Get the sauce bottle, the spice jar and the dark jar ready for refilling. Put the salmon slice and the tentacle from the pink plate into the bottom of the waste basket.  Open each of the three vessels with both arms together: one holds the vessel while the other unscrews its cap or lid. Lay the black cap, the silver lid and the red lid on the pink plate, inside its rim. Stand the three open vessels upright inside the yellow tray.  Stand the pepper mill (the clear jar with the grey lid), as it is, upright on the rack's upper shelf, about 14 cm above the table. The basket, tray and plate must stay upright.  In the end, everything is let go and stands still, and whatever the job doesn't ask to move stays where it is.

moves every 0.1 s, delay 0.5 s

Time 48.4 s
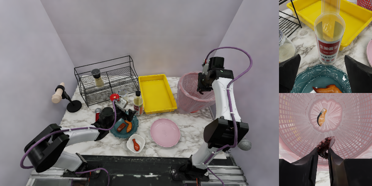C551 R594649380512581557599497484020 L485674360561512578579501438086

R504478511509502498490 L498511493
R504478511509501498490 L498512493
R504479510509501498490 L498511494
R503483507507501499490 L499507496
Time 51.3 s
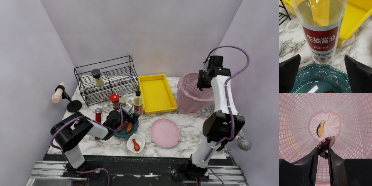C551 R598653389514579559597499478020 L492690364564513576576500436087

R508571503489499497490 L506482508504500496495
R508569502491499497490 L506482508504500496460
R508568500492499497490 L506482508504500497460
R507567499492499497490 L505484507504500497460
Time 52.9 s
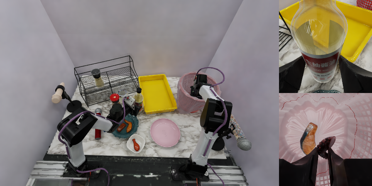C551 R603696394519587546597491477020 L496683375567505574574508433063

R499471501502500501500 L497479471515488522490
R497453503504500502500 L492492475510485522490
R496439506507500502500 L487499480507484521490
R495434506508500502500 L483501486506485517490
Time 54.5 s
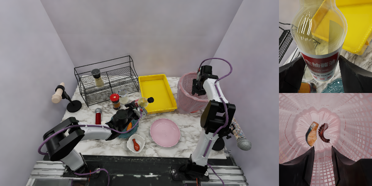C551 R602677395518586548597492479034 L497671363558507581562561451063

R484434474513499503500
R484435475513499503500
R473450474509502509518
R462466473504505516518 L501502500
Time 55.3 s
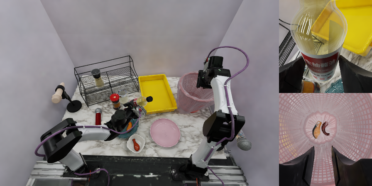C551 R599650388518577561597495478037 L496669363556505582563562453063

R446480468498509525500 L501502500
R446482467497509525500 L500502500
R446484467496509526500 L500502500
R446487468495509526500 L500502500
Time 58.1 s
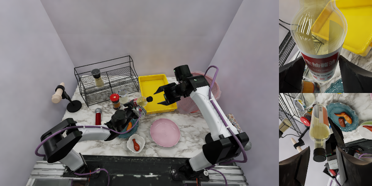C551 R526642356456583535534551421052 L496669363556505582563562453063

R486484484498500508500
R489483485499499507500
R491483486500499506500
R493484487500499506500
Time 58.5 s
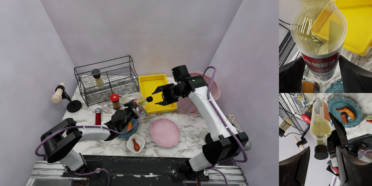C551 R523642355454582534529550418052 L496669363556505582563562453063

R493484487500498506500
R493484487501498505500
R494485488501498505500
R496489491500499503500
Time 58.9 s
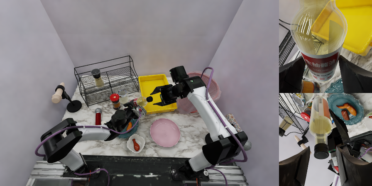C551 R521642355452582532527549417052 L496669363556505582563562453063

R498495495
hold
R500502500
R500502500
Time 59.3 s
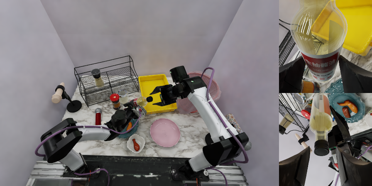C551 R520640353450580532526550417052 L496669363556505582563562453063

R501502501
R500501501
R500501502
R500501503
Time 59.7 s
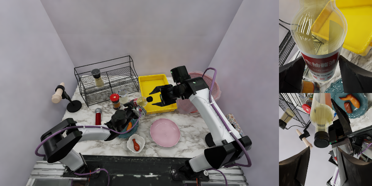C551 R519638351448579533525551418052 L496669363556505582563562453063

R500502503
R500503502
R500502502
hold
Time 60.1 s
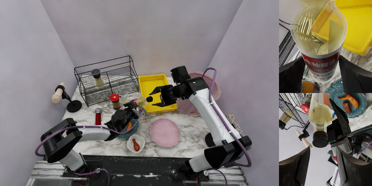C551 R519638351448579532525550417052 L496669363556505582563562453063

hold
hold
R495504503
R490507506
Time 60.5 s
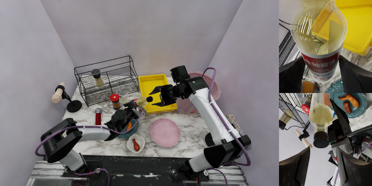C551 R519638351448579532525550417052 L496669363556505582563562453063

R486511508
R486515511
R491512511
R496511509
R499509507
R500508505
R501508504
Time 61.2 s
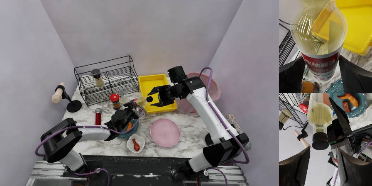C551 R516639351448580530527549417052 L496669363556505582563562453063

R501508503
R501507503
R500503502
hold
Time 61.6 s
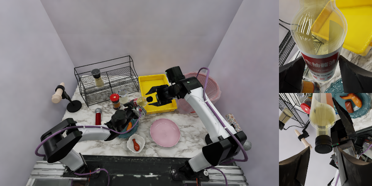C551 R514640353447579531526550418052 L496669363556505582563562453063

hold
hold
hold
hold
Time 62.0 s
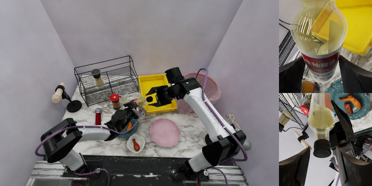C551 R514642353448579531526549417052 L496669363556505582563562453063

hold
hold
R501500499500500501460
R500500499500499501460
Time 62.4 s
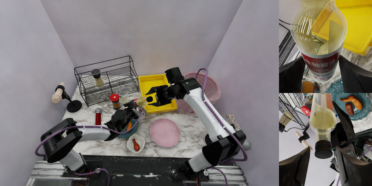C551 R514642354448579532525550417052 L496669363556505582563562453063

R501500499500499501460
R501498500501500501471
R501498500500500501471
R500498499500500501471
R500498499 L501498500
R500498499
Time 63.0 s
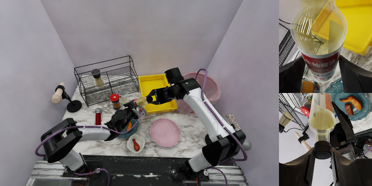C551 R514643354448579532525550417030 L496669363556505583563562453063

R500498499511484494490
R500498499521469488490
R499498498531455482490
R499498499536447478490
R500498500539443477490
R501498500540441476490
R501499500541441475490
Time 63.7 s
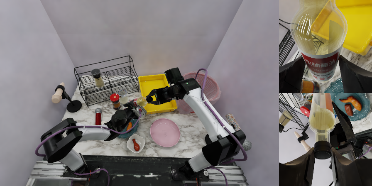C551 R514643354448579532530552420030 L496670363556506582563562453063

R501499500541441475490
R501499500530457481490
R501500500519471488490
R506492497509485493490
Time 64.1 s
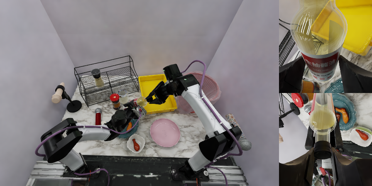C551 R514642354448579531568561459030 L496669363556505582563562453063

R512483494504491496490
R518473490502496497490
R521469487500499499490
R519482488496506501490
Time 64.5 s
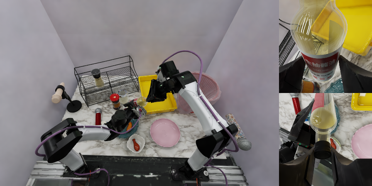C551 R513641354448579532586549516030 L496669363556505583563562453063

R517497488492512503490
R517516486489517503490
R518525484488520504490
R518527489492521505490 L510497508499501498490
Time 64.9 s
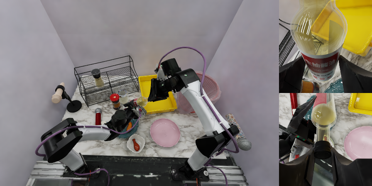C551 R516636352449579533586545526030 L496669363556505583563562453063

R517526495495521505490 L521494516497502495490
R516527499497521505490 L532491524496503492490
R515528501498520504490 L537487528495504490490
R515529501499520504490 L537487528494504489490
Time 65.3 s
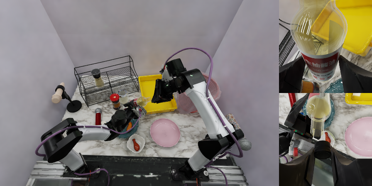C551 R521638347451582530587547514030 L496669363556505583563562453063

R515529501499520504490 L536489527493504489490
R515529501499520504490 L535493528492504489490
R516529502499520504490 L534496528491504489490
R516530502499520503490 L534498528491504489490
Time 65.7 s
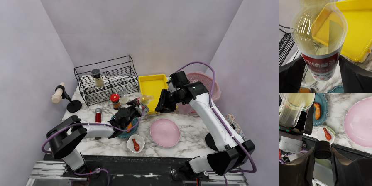C551 R526649341454584530586550493030 L502669367558505581564559451063

R516531501498520503490 L534499527491503489490
R516531501497520502490 L535499527491504488490
R517531500497520501490 L535499527491504488490
R518531500496520500490 L534500527491504488490
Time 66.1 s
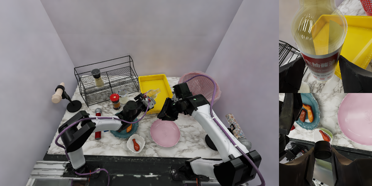C551 R531661337457584532582552476030 L514666374562503579567550445063

R519532498494520499490 L533500528491504487490
R521532497492521497490 L533501528490504487490
R522533495490521495490 L533501528490504487490
R523532493488520492490 L533502527489504487490
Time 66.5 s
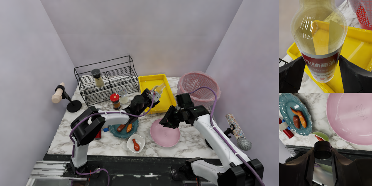C551 R535673333460585534576552460030 L525667382565503576569540440063

R524531491486519489490 L533502526489504486490
R523527492484518487490 L529508523488505485490
R523528490480517485490 L526513521487505484490
R521527487476515483490 L516523514489504487490
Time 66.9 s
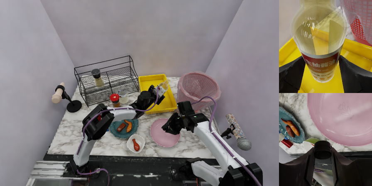C551 R540683329466588533568547443030 L537670390568503573570528434063

R518522488476513483490 L508526510492503490490
R514512492482510486490 L502518505495502493490
R510510497487508488490 L501507505499501493490
R509512496490506489490 L501497505502500493490
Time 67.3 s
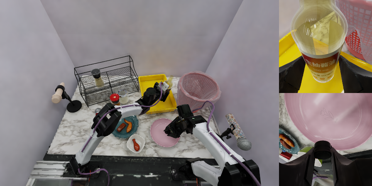C551 R545691327477594527561535429030 L547673397571502570570514430063

R508515496490505490490 L500501505502500494490
R508512497492504491490 L499502505502500495490
R507510499495503493490 L498502505501500496490
R506508500497502494490 L498502504500500497490
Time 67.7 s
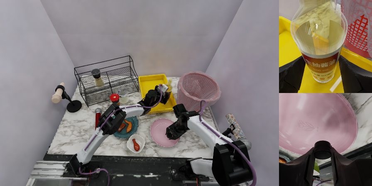C551 R548699324490599508555512417030 L550686399573506568568503427063

R505509501498501495490 L498502504
R505511499497500495490 L498503503
R506513497497500495490 L498502503
R506514495497500495490 L499502501
